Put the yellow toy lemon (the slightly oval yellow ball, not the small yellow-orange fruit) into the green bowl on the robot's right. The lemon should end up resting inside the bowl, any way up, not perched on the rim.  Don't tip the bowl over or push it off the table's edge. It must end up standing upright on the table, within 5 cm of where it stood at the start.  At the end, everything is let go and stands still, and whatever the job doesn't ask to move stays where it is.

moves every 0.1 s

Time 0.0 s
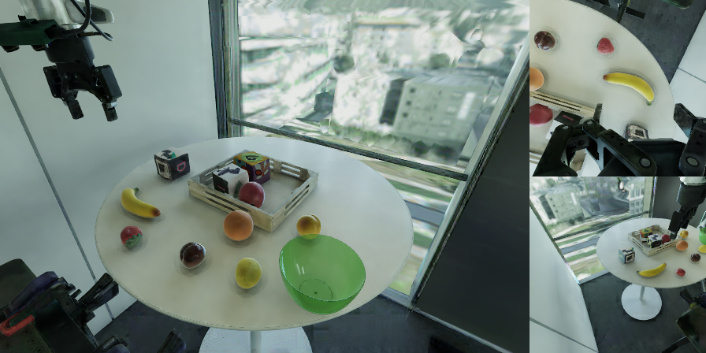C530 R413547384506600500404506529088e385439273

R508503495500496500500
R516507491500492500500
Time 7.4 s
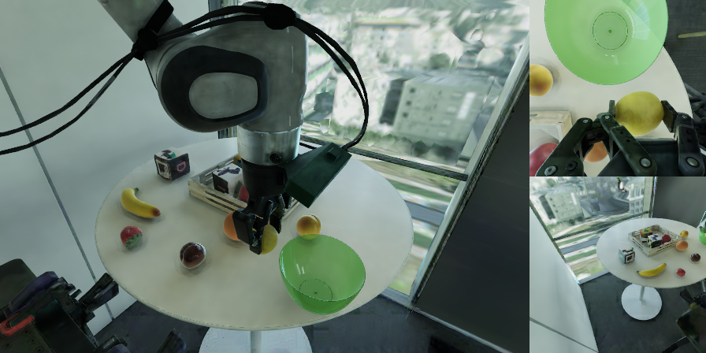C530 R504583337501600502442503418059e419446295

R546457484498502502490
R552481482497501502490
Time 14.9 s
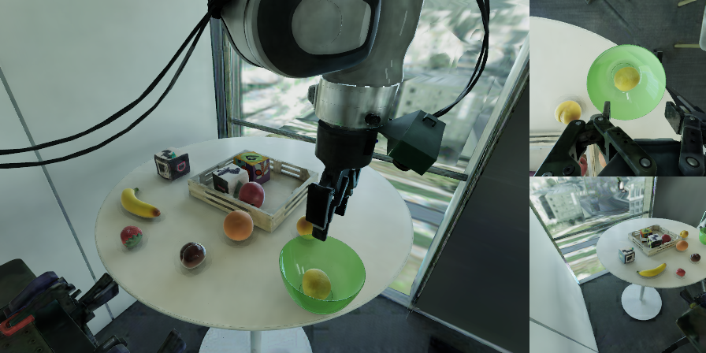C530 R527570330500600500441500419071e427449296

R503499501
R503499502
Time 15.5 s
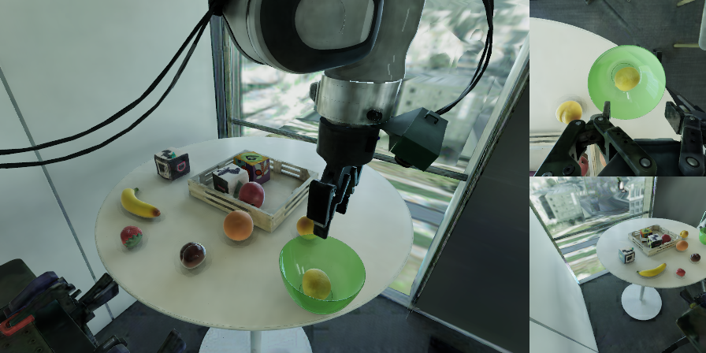C530 R528569330500600500441500420071e427449296

R501503500
R501502500
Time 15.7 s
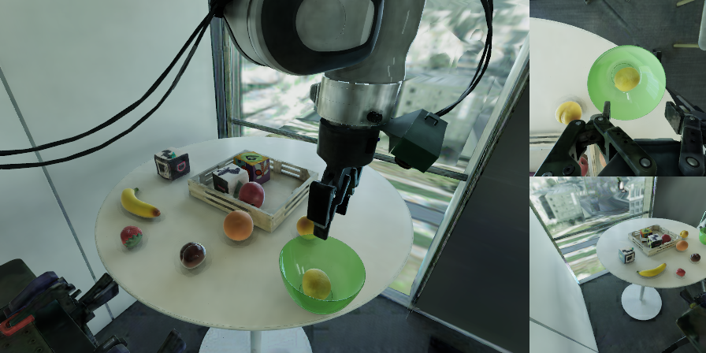C530 R528570330500600500441500420071e427450296

hold
hold
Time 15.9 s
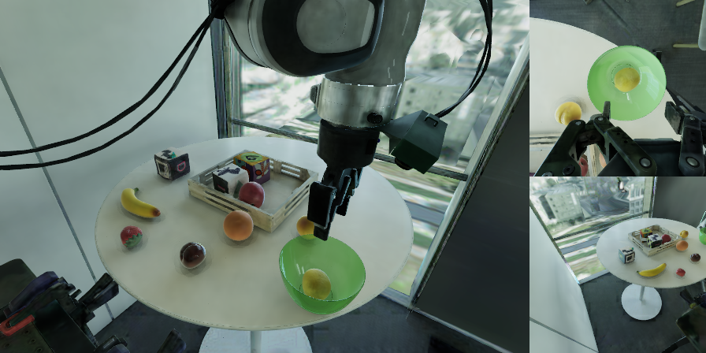C530 R528570330500600500441500420071e428450296

hold
hold
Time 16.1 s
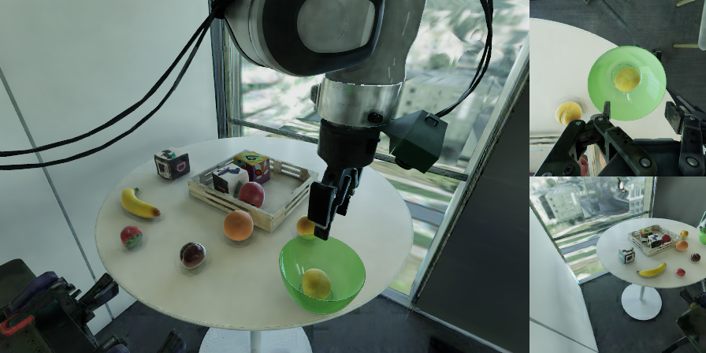C530 R528570330500600500441500420071e428450296

hold
hold
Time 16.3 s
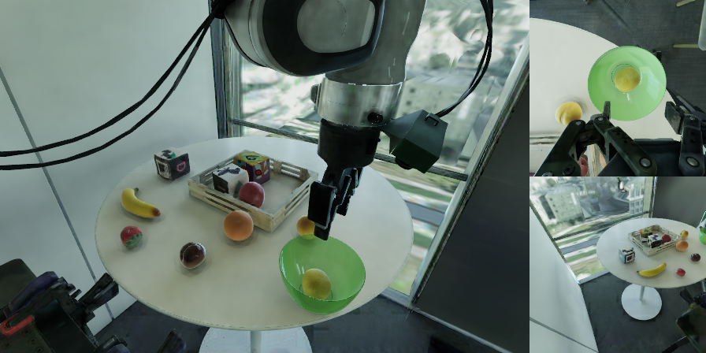C530 R528570330500600500441500420071e428450296

hold
hold
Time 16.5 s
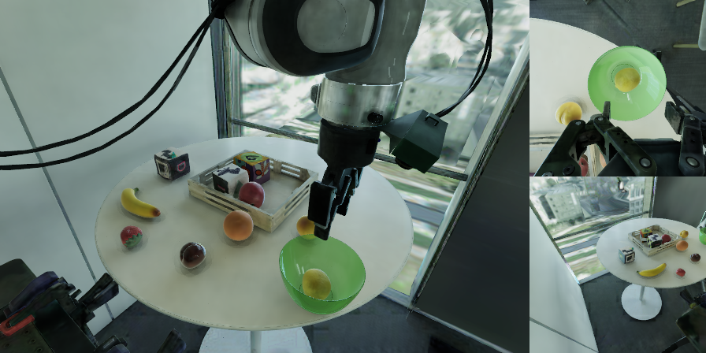C530 R528570330500600500441500420071e428450296

hold
hold
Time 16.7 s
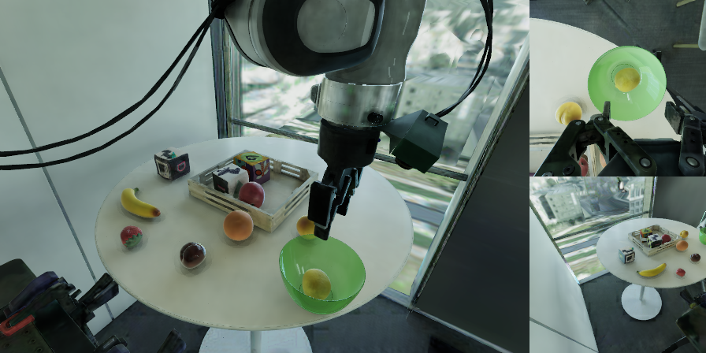C530 R528570330500600500441500420071e428450296

hold
hold
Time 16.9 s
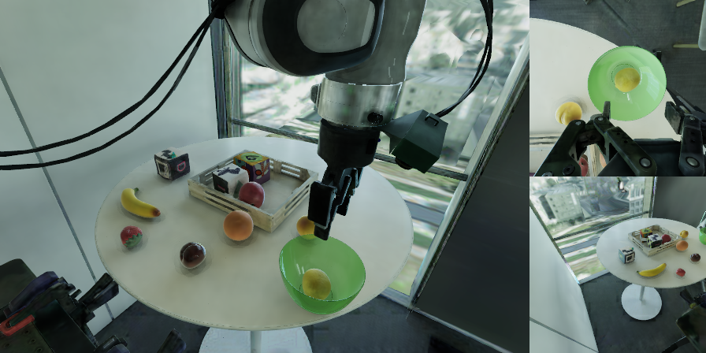C530 R528570330500600500441500420071e428450296

done
